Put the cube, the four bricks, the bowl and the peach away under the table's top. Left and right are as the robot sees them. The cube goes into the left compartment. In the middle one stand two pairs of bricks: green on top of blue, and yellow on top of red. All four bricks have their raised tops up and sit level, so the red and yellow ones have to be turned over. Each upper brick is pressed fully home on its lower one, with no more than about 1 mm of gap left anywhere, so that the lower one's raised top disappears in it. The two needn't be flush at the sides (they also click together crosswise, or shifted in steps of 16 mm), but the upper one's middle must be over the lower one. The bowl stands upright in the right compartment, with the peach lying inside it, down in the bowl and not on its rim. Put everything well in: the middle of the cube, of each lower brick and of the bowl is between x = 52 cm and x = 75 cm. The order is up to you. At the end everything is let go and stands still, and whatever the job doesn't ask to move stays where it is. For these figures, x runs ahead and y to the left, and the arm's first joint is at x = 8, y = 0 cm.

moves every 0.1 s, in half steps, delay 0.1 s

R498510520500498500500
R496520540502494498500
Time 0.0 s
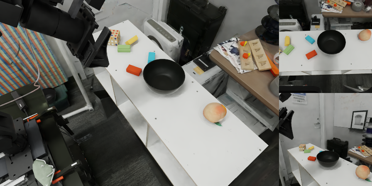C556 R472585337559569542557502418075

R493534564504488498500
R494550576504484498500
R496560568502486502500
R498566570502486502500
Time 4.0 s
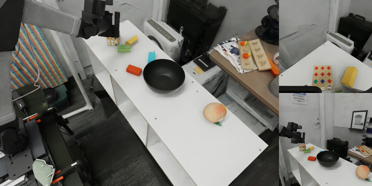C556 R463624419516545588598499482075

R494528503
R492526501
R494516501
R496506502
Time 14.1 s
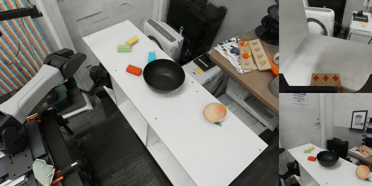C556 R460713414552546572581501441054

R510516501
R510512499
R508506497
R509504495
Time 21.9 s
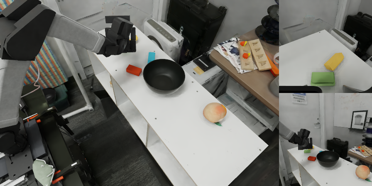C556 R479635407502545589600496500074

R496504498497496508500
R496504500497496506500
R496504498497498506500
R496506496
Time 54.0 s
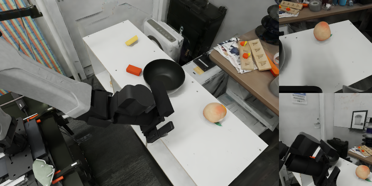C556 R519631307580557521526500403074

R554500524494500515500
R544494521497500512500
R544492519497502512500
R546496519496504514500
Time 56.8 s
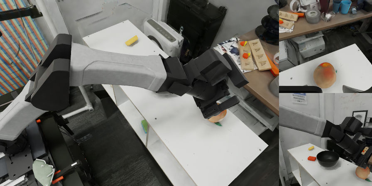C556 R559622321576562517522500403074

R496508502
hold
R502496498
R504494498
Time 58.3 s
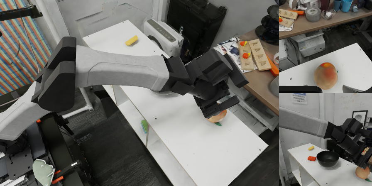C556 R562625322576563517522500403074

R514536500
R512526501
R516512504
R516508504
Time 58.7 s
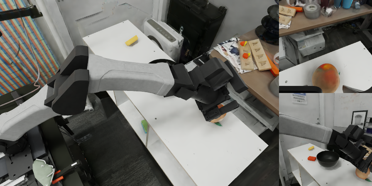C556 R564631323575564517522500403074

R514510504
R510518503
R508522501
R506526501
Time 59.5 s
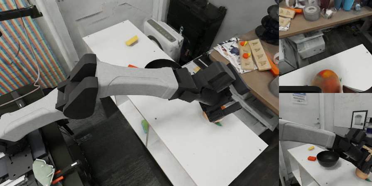C556 R568634324577562517522500403074

R496516500
R492514499497500506500
R492512499
R492512497
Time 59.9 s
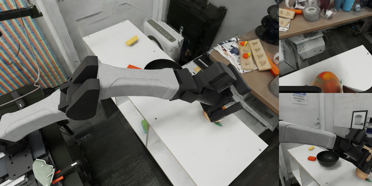C556 R569634324577561517522500402074

R492512497
R494512497
R494510499
R496508498
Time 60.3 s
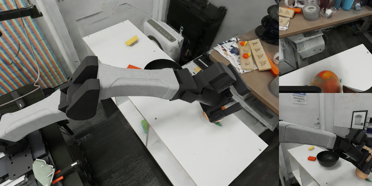C556 R568635324576563517522499402074

hold
hold
hold
R500500500500500500495
R500500500500500500495
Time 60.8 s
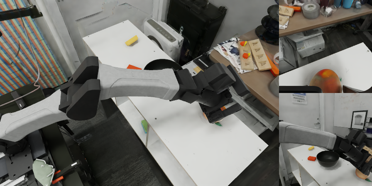C556 R568636323576563516522499402072

R500500500500500500489
R500500500500500500489
R500500500500500500489
R500500500500500500489
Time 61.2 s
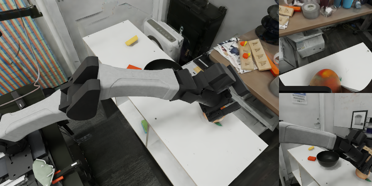C556 R568636323576563516522499402062

R500500500500500500489
R500500500500500500495
R500500500500500500495
R500474500500500496495
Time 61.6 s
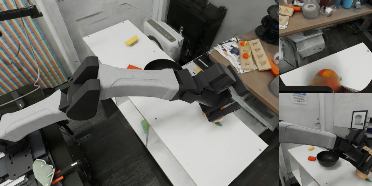C556 R568636323576563516522499402061

R500450502501500492505
R496410504503500488500
R494368503504500484500
R484332516504500486500
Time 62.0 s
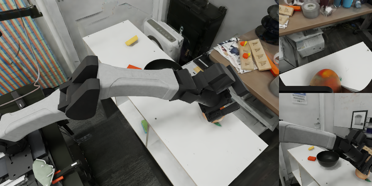C556 R567635323575564516522499402061

R490342517504500484500
R481330530504500486500
R461356546505498491500
R443380558504500496500
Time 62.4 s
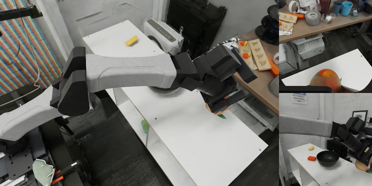C556 R566621325577562516522498402061

R430396565504500500500
R447420546
R445438542504502500500
R437450537504504502500
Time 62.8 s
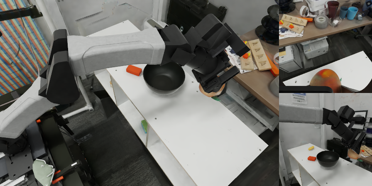C556 R557610337576562519525499403061

R429452542504504504500
R448442532504504498500
R447434544504504496500
R440434552506504497500
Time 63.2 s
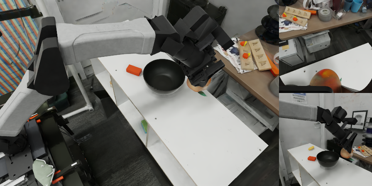C556 R548611343572567518525499403061

R430440553504504500500
R443444540504504498500
R443454540504504498500
R437466539506504501500
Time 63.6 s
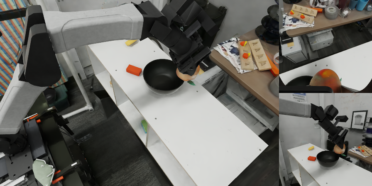C556 R539608352570569518526499403061

R429474544504504502500
R448466532506506499500
R456480531506504499500
R461498526506504499500
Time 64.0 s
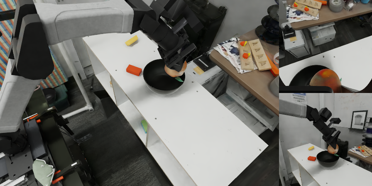C556 R530612358567572517526498403061

R465504522506504499500
R478518518506504497500
R492522517509504493500
R498524522509504491500
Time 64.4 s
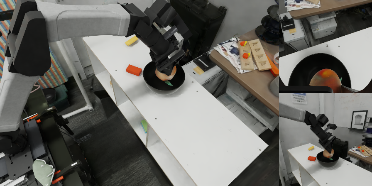C556 R523621359562577514526497403061

R506502521511504489500
R512500521511502489500
R514506520511502489500
R510518515509502493500
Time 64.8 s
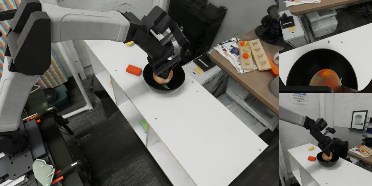C556 R522627360562577514525498403061

R507520513507502495500
R507520513506502497500
R507520513504502496500
R507520511
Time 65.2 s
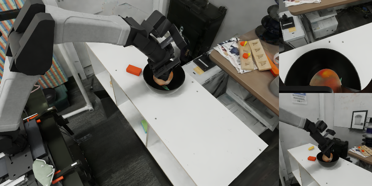C556 R523630360563577515525498403061

R505518511
R503516508
R503516508
R505518509
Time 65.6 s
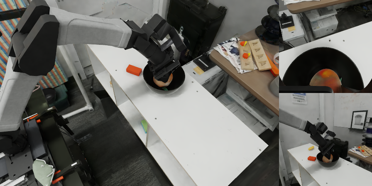C556 R523633360562577515525498403061

R505514511
R505510511
R505504509
R505500509
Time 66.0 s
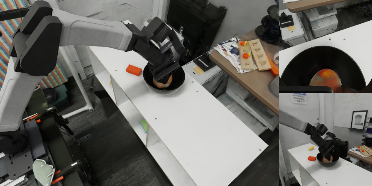C556 R523635361562577515525498403061

R503500508
R503500508
R501500508
R499500506
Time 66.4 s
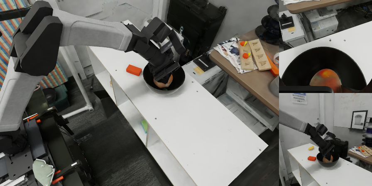C556 R523635361564576515524499403061

hold
hold
hold
hold
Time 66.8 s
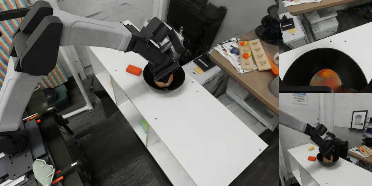C556 R524635362564575515524500403061

hold
R498500500500498502514
R498500500500498502514
R498500500500498502510
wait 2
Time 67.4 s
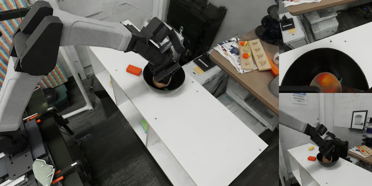C556 R524635362564575516524500403075

hold
hold
hold
hold
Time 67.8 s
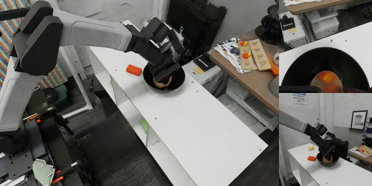C556 R523635362564575516524500403075

R496480498
R490462497
R483434494
R481404494
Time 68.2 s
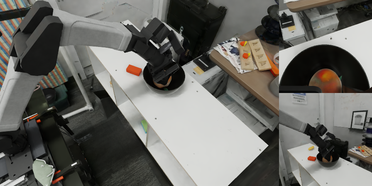C556 R522636361562577515524499403075

R486378482511504487500
R493362473520506480500
R505378452531510473500
R519402440538512470500
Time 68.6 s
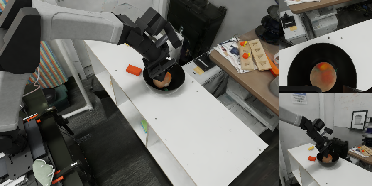C556 R517622357563575518524502403075

R538438430540514468500
R547456439538512468500
R546458463534508468500
R542458485530502469500
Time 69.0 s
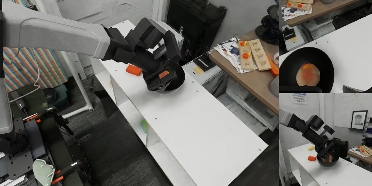C556 R519623342570569520515512402075

R541452496525500471500
R536450502523500472500
R532452500521502476500
R527454495517502478500
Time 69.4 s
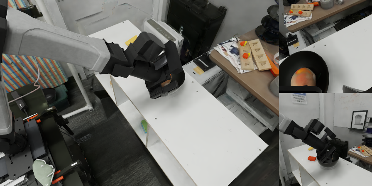C556 R522624341573563525517518403075

R525458495512502481500
R523462496510502483500
R523466496510502485500
R521472494508502487500
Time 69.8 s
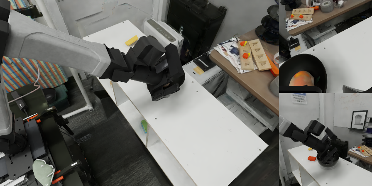C556 R524624340575560526517521404075

R517476492507502489500
R515478496505502489500
R510480497505502491500
R510480499505502491500
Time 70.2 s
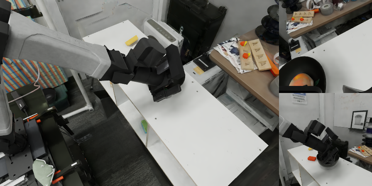C556 R525624339577558527517522404075

R510478499505502491500
R510478499505502492500
R508480499503502492500
R508480499503500494500
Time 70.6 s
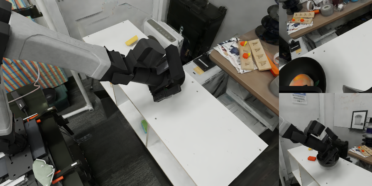C556 R525623339577557527517522404075

R506482499
R502486498
R502488500
R500488502
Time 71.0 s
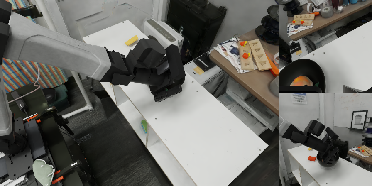C556 R526622339578556527517523404075

R500492502
hold
hold
hold
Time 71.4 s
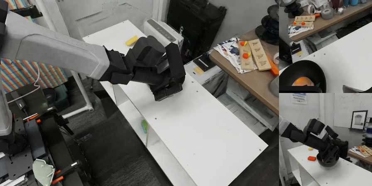C556 R526621339579555528518523404075

hold
R505518509500500500462
R510534515500500500462
R516548518500500500476
R520562516
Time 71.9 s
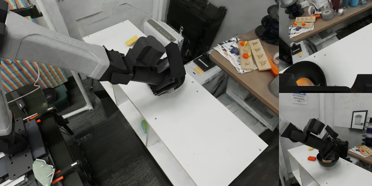C556 R527620339580553528518523404033

R518570516498502504509
R516562516
R516544516
R518532516
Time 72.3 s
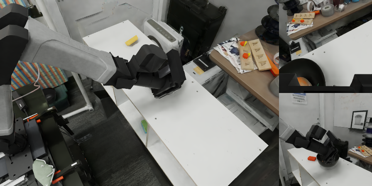C556 R528628341578555528518523404035

R520530516
R521536514
R517542512
R515544510
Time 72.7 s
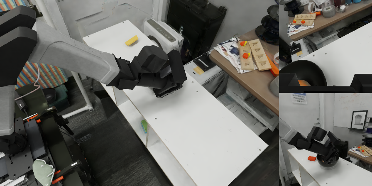C556 R530630342579554529519524405035

R511540509
R513536510
R513536510
R513534510
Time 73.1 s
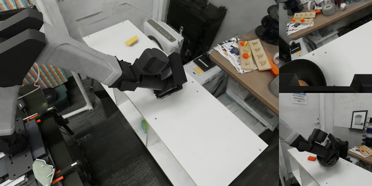C556 R530632343579554529519524405035

R511534507
R508530505
R508528505
R508526505
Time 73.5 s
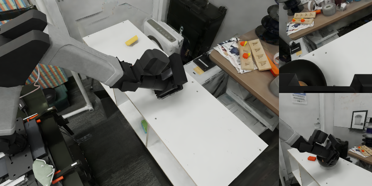C556 R531633344579554529519524405035

R508528505
R504526502
R500518500
R502506498
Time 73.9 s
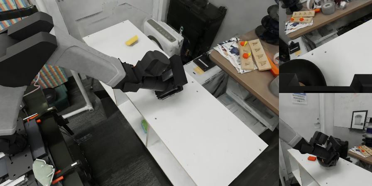C556 R532636344579555528518523404035

hold
R502496500
hold
hold
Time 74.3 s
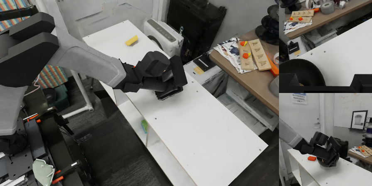C556 R532637344579555527517523404035

hold
R500500500502500502465
R500500500502498500465
R500500500500498500479
hold
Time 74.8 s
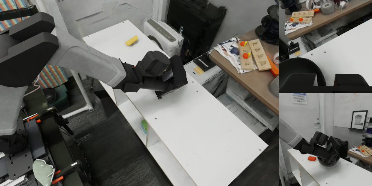C556 R532636344579554528517523404004

hold
hold
R498480500
R496456500
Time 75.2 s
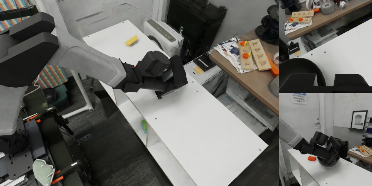C556 R532636344579554528517523404004

R494442483500500502496
R490430467
R480428443500502498496
R476430423503504494496
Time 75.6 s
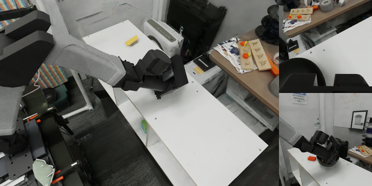C556 R531634341577558526516522404004

R476446431503504494496
R471462432
R469468436503500494496
R467468436503498494496
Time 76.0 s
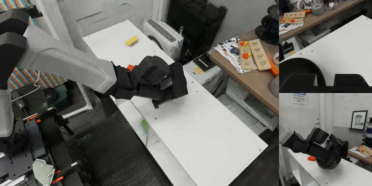C556 R527631329578558522511522403004

R473458433503500488496
R482450428504500484496
R481450432504500484496
R481452432504498484496
